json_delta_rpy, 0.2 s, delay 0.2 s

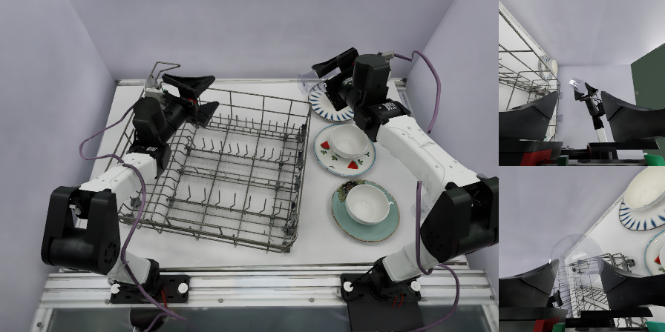R 490 -162 286, 94 12 -33, -22 -53 -82, 81. L 440 140 287, 86 -50 2, -2 0 100, 88. Camera -111 44 856, 50 0 -87, -1 -100 0

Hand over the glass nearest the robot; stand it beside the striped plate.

{"right": {"position": {"x": 11.0, "y": -18.1, "z": -4.9}, "rotation": {"roll": -2.9, "pitch": 0.7, "yaw": -0.1}, "grip": 0.62}, "left": {"rotation": {"roll": -0.2, "pitch": -0.2, "yaw": 0.0}}}
